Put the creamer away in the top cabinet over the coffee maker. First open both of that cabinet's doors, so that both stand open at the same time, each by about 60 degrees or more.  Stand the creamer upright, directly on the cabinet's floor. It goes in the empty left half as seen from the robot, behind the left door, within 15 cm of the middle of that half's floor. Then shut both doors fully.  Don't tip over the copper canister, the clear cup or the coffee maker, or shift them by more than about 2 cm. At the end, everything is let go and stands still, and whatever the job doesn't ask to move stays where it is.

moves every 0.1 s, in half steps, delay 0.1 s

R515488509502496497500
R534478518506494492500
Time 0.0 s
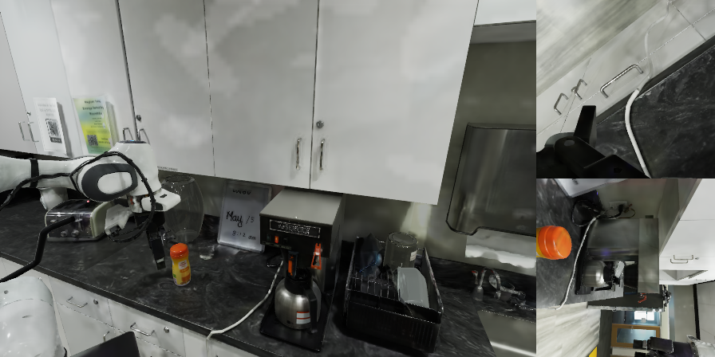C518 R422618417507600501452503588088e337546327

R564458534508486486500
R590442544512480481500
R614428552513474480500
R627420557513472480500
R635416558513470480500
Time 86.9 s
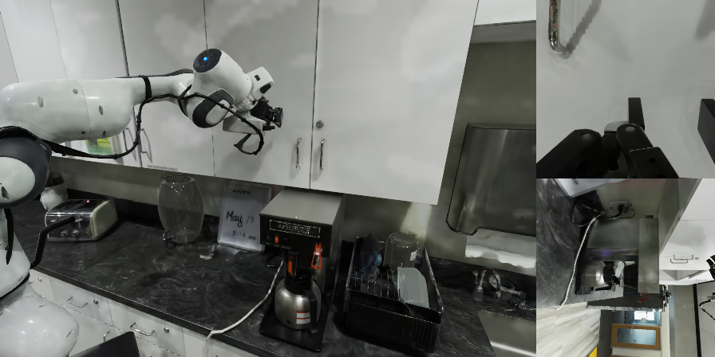C518 R504525477545548575415499552042e388530359

R485510441494504501540
R490512447494504501532
R492510451496504502524
R494510455496506502515
R497510458496506502506
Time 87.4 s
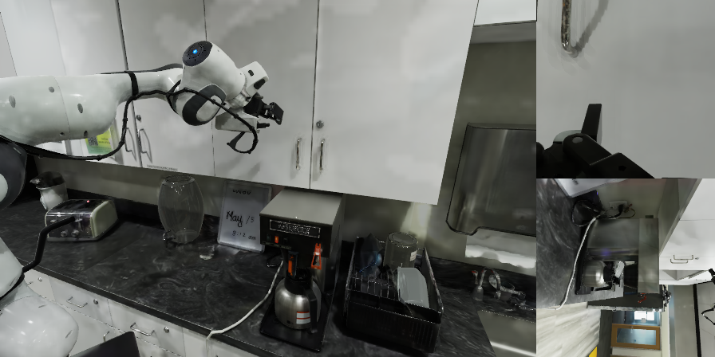C518 R501523470545548576414500551085e384530352

R499510459496506502500
R499510459495506504500
R499510459495506504500
R501512466496506502500
R503514470496506502500
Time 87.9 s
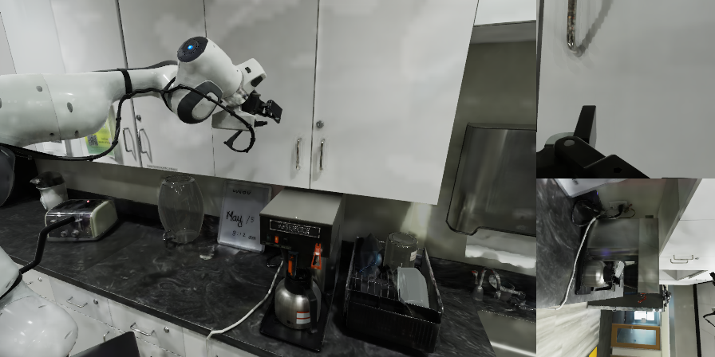C518 R499522467544548576414500551088e383530349

R507516475496506502500
R507516478496506502500
R509516479496508502500
R509516479496508502500
R507512480498506503500
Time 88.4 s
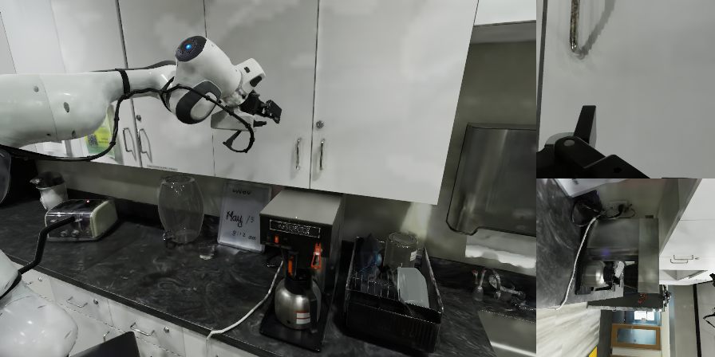C518 R499523465545549575414501551088e382530348

R503506487
R500502493
hold
hold
hold
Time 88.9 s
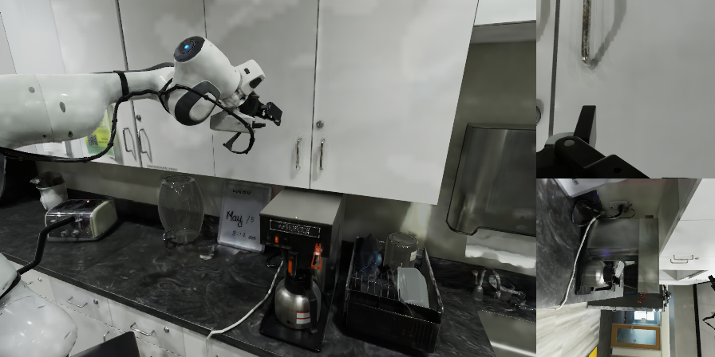C518 R500524463546550573415500553088e382530347

hold
hold
hold
hold
hold
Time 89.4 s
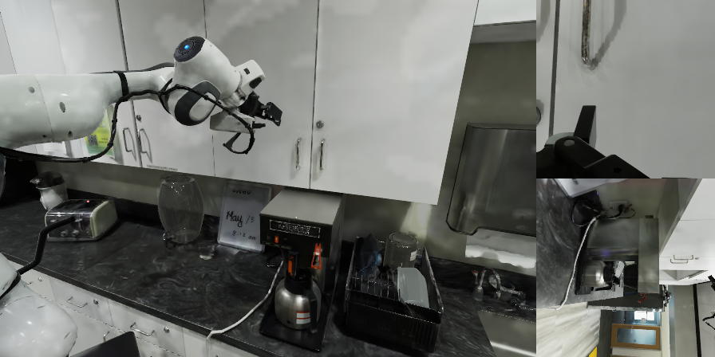C518 R500524463546550573415500553088e382530347

hold
hold
hold
hold
hold
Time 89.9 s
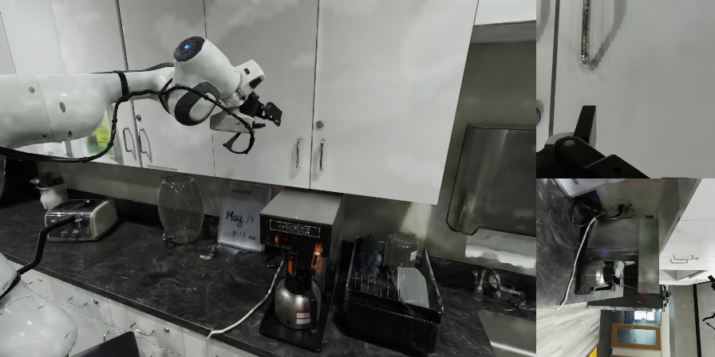C518 R499524463546550573415500553088e382530347

hold
hold
hold
hold
hold
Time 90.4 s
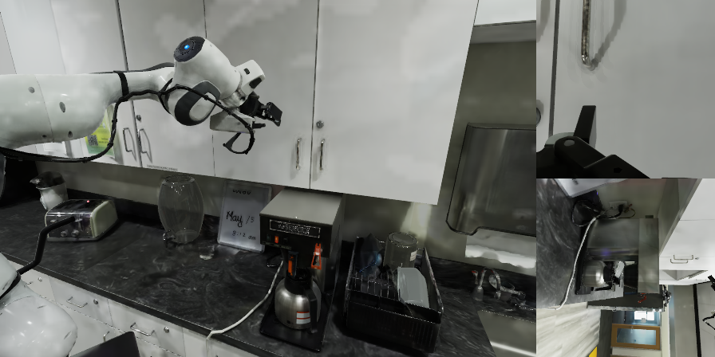C518 R499524463546550573415500553088e382530347

done
